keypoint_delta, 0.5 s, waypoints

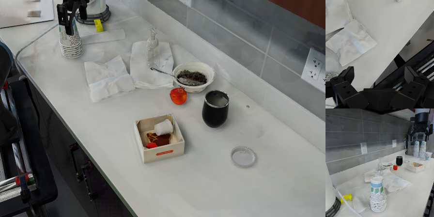R -253 595 963, -1 100 0, -29 0 -96, 85. Camera 925, 0 70 71, 100 0 0

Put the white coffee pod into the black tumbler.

R532531460499495511527505505
